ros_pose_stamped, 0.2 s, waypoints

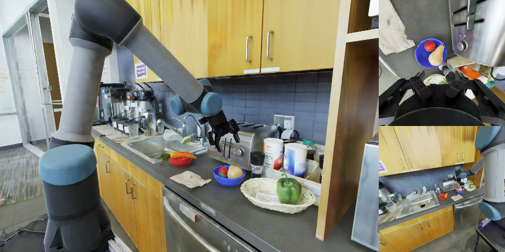R 583 -9 166, 25 -34 -91, 92 -20 33, 85. Camera -55 -538 416, 61 77 -19, 78 -63 -2
pose: {position: {x: 0.5833, y: -0.0091, z: 0.1660}, orientation: {x: 0.775, y: 0.594, z: -0.004, w: 0.217}}
gripper: {position: 0.0849}

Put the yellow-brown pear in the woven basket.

pose: {position: {x: 0.5851, y: -0.0108, z: 0.1435}, orientation: {x: 0.796, y: 0.565, z: 0.006, w: 0.217}}
gripper: {position: 0.0850}
